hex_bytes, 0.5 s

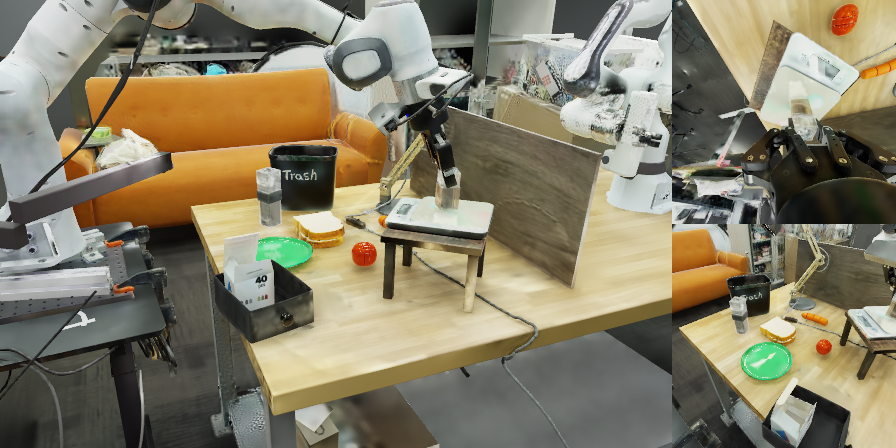R 219 333 1067, 34 94 3, -8 0 100, 38. Camera 576, 0 38 93, 100 0 0

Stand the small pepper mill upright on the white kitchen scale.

8047FF8007FE819809567
